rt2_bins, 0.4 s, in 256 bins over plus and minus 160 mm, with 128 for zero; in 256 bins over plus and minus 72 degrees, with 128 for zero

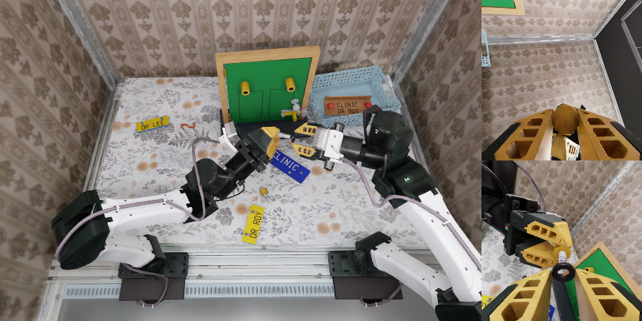R 204 -89 369, 38 91 -15, 79 -24 57, 23. L 222 -38 361, 61 -73 31, -20 24 95, 23. Camera -181 22 950, 49 3 -87, 0 -100 -3

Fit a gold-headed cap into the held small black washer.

0 128 128 128 128 128 128 255 128 128 128 128 128 128 255
